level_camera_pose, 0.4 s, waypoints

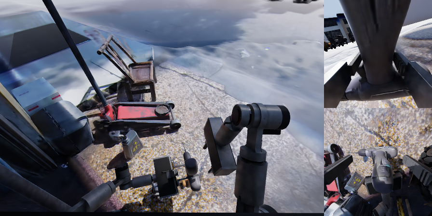R 165 557 284, -1 99 17, 4 17 -98, 86. L 131 682 298, 98 -4 19, 19 27 -94, 43. Base. Camera 939, -1 70 71, 100 2 0
R541639321499599517504517402086 L533670324598496519519527406043 B500500500

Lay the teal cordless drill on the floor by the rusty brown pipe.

R556640329500599516503516401086 L512670327596522514507529405000 B500500499
